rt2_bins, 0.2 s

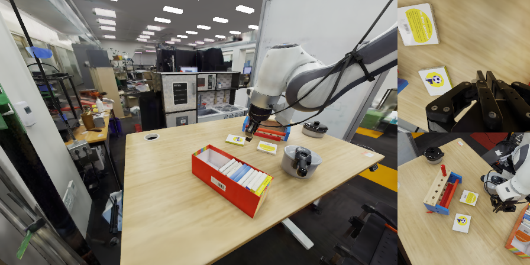R 576 189 121, 22 -10 -97, -37 91 -18, 11. Camera 241 647 406, 77 -46 -45, -50 -86 2

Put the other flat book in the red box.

0 133 115 124 132 131 101 224
